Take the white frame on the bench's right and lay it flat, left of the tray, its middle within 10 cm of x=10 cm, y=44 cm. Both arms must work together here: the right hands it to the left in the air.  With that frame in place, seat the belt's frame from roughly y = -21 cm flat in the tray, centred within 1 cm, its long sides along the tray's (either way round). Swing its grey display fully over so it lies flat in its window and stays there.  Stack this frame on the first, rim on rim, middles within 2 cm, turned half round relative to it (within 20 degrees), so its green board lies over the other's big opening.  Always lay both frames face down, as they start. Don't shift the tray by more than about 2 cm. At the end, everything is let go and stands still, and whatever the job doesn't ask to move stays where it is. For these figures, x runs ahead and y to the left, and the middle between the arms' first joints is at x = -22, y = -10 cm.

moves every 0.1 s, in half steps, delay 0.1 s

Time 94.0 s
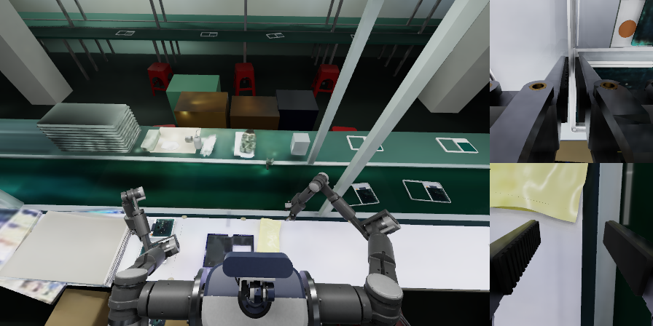C550 R565788384475597501503500600057e648730338 L350810356500595470600500499006e393764323

L500506500
L500506500
L500504500
L501504498
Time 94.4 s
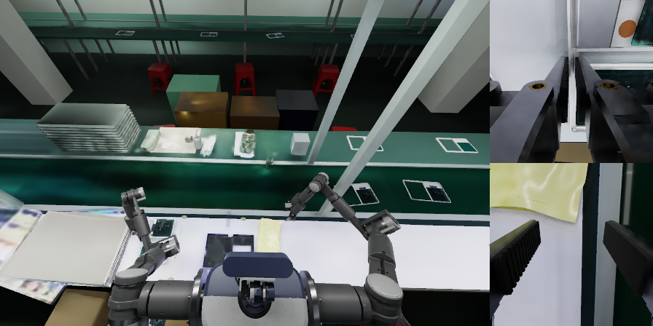C550 R565788384475597501503500600057e648730338 L350811356500595470600500499006e393764322

L500506500
L500500500
L500500500
L500500500
L500498500
hold
L500500500500500500515
L500500500500500500515
L500500500500500500513
hold
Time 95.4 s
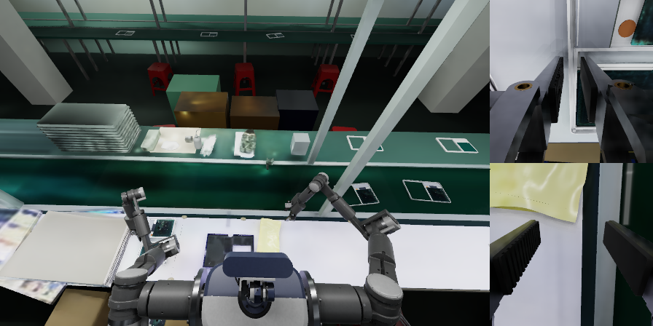C550 R565788384475597501503500600057e648730338 L350811356500595470600500499017e393764322

hold
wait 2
L500482500
L500464500
L489436504502500501540
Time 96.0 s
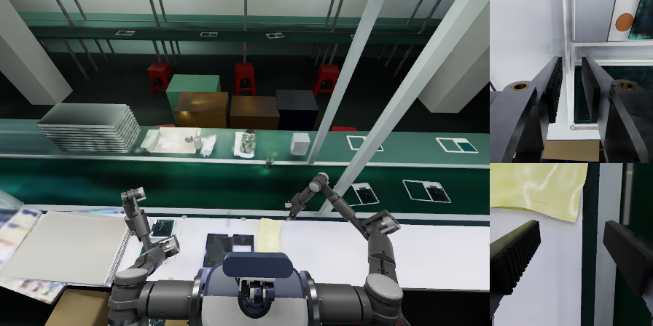C550 R565788384475597501503500600057e648730338 L351809355501595469600499499018e392763323

L479412503502500501540
L473404505502500501540
L473402505502500501526
L482442505502498501515
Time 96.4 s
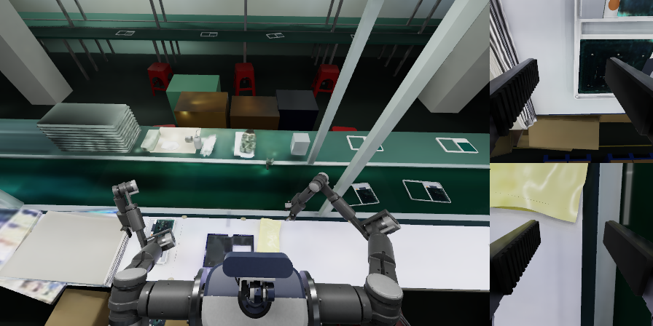C550 R565788384475597501503500600057e648730338 L347789355501595469600499499067e387757329

L493484505502498501506
hold
hold
hold
